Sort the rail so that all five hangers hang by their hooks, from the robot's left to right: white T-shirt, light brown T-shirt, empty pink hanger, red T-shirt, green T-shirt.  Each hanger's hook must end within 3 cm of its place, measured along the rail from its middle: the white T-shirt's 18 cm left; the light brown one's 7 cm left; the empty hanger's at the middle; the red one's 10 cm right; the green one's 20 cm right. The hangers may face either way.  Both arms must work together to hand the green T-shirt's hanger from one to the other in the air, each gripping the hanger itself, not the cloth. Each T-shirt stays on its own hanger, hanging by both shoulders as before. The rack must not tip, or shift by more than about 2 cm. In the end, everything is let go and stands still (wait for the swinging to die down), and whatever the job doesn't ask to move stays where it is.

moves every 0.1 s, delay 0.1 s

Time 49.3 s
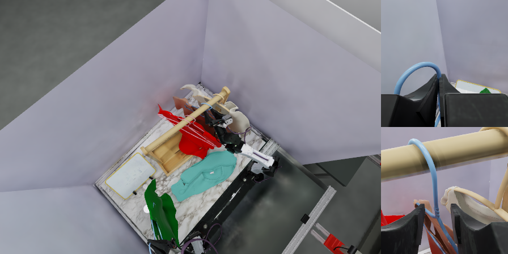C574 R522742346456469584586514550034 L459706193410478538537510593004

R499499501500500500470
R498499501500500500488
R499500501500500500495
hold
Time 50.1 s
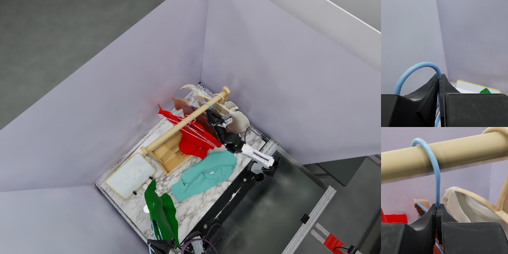C574 R521741346455471584585513550004 L459706193410478538537510593004

R511470494
R513470492
R514476491
R515479491
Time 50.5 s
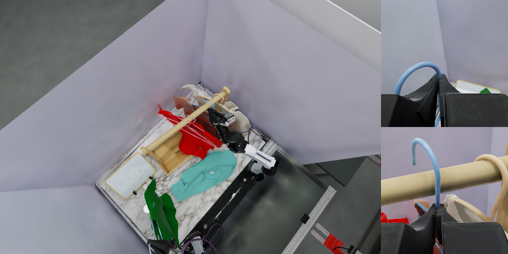C574 R523733345455470584585513550004 L459706193410478538537510593004

R512485492
R511485493
R511484493502501504496
R511482493503501505496
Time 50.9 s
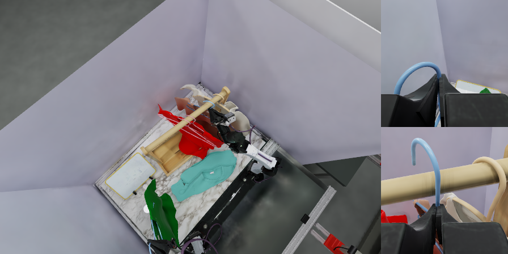C574 R524734345454473585586511550004 L459706193410478538537510593004

R511481492503501505496
R512481492503501506496
R512481493503501505496
R511483494503501505496
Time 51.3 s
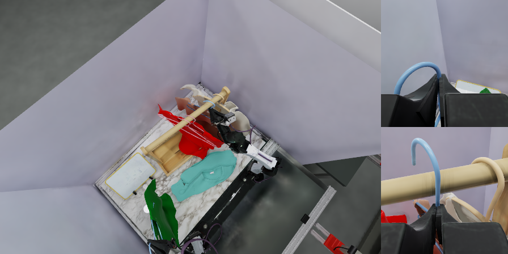C574 R525733345455473585586512550004 L459706193410478538537510593004

R508486495503501504496
R503492497502500503496
R499498499
R496503500
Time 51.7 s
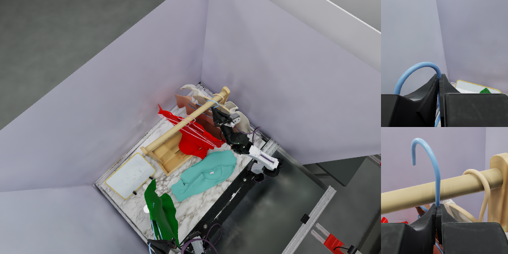C574 R528728343457469585586515549004 L459706193410478538537510593004

R496504501
R496505501
R496505501
R496505501
R497504501
R497504501
R497504501
R497504501
R497504501
R497504501
R497504501
R497504501
R497504501
R501503498
R506503494
R514502488
R522501482
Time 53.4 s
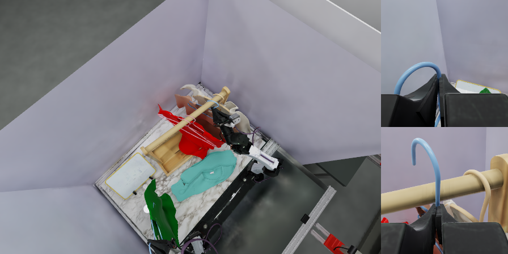C574 R527729343457469585586515549004 L459706193410478538537510593004

R534495476499500499496
R543490473499500500496
R548491473496498499496
R548497475493496496496
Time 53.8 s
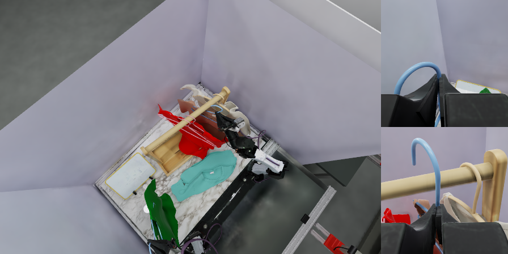C574 R534728336454470584585513552004 L459706193410478538537510593004

R552499474492493493496
R556498471492489492497
R568493468494491492497
R576490462497494493497
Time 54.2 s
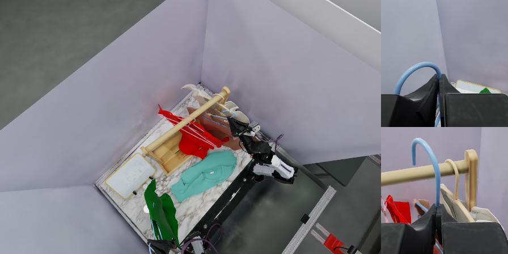C574 R550725329448477582582511556004 L459706193410478538537510593004

R576490455499496494497
R571493453501498494497
R564494450502497496497
R558494449504496498497
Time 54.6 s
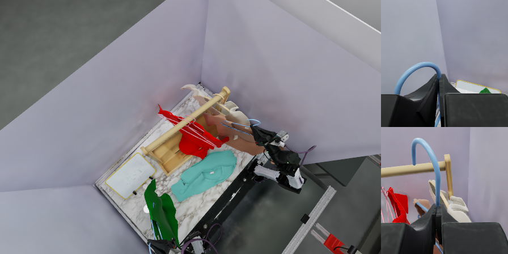C574 R576717315444475579580508559004 L459706193410478538537510593004

R554490446506495501497
R553486444508495504497
R554481445509498507497
R553477447509500509497
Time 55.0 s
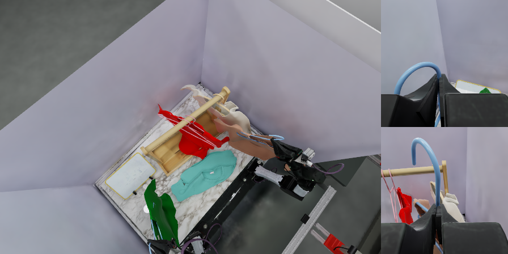C574 R596711296443465574577507563004 L459706193410478538537510593004

R556477457508510510497
R559477464506518510497
R561493470501520508497
R561508476497520505497
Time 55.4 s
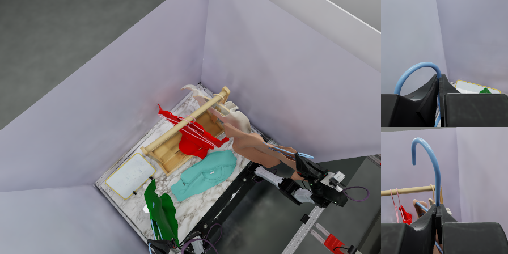C574 R618700277455446571581509558004 L459706193410478538537510593004

R538534496491503496497
R516550511487487488497
R488551525486473482497
R474543526489467482497
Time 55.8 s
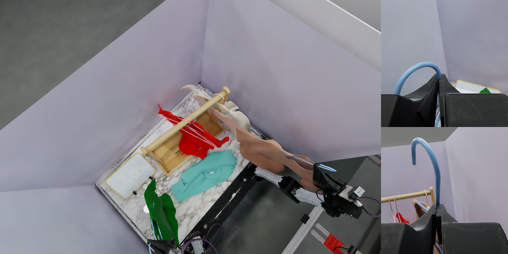C574 R634705270456444570579513560004 L459706193410478538537510593004

R459529521494466485497
R449519516497464488497
R435508512498465492497
R425494509499467496497
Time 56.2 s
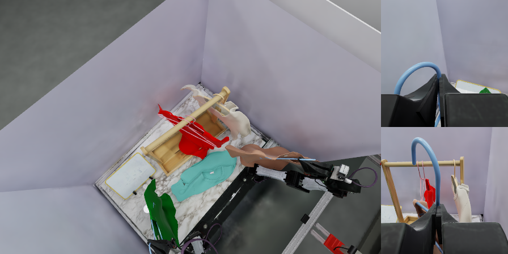C574 R622718277423461550552505585004 L459706193410478538537510593004

R417491506498473498497
R416490504496479500497
R416491500495485502497
R416490498493489504497
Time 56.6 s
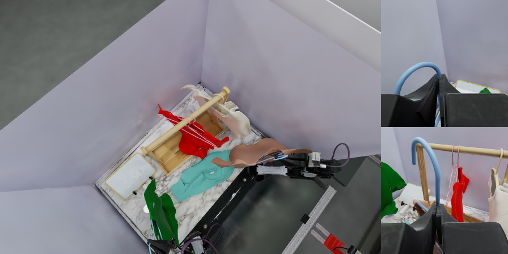C574 R596722279407472523523501597004 L459706193410478538537510593004

R414491496491494506497
R413492496489497508497
R414494501487506508497
R416494504487511509497
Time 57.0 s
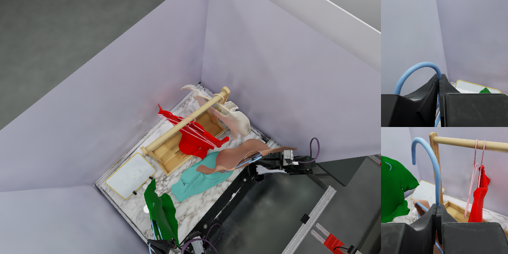C574 R569726276404477515514506599004 L459706193410478538537510593004

R420493512488523509497
R424495529489537507497
R428496540489546505497
R432497541490548504497
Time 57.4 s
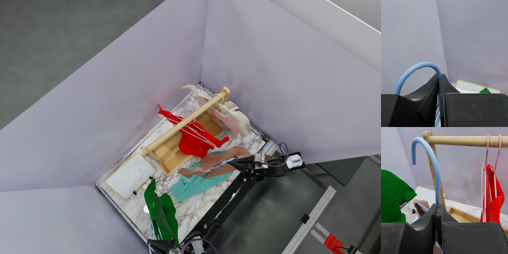C574 R539729274407480530528512595004 L459706193410478538537510593004

R437496546490548506497
R446490551489546511497
R455489559492541513497
R461491565496537512497
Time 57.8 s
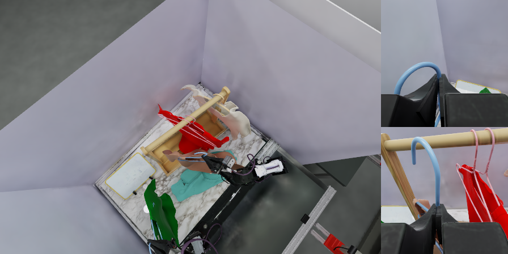C574 R511734283426483565564515576004 L459706193410478538537510593004

R472489558504527507497
R479485547511519502497
R491482531512511499497
R498479521512506499497
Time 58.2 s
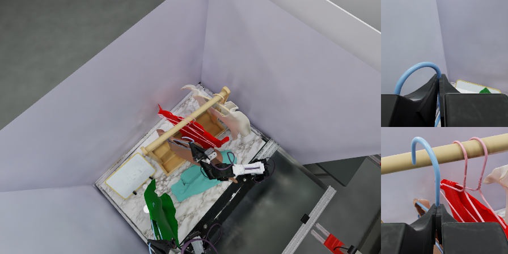C574 R498735299447478582581514557004 L459706193410478538537510593004

R503480511508502500497
R503484506506501501497
R502489504504500501497
R500494504
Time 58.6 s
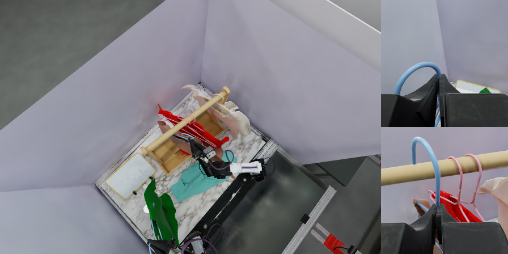C574 R498731302450473582583510554004 L459706193410478538537510593004

R498496504
R498497504
R498498503
R499499502
